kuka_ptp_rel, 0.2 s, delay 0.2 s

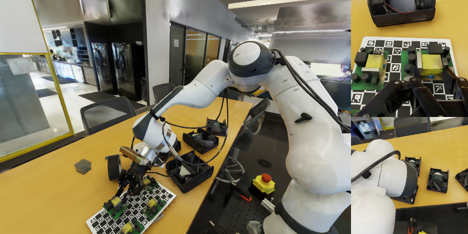R joints -28 47 47 -120 43 151 56, 513 314 67, -10 79 -61, 100 7 -7, 35. Camera 117 462 603, 59 -68 -42, -74 -67 4

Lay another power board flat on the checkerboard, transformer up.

PTP_REL {A1 0.14, A2 0.93, A3 -0.28, A4 0.38, A5 -0.31, A6 0.30, A7 -0.54}
GRIP(0.4)
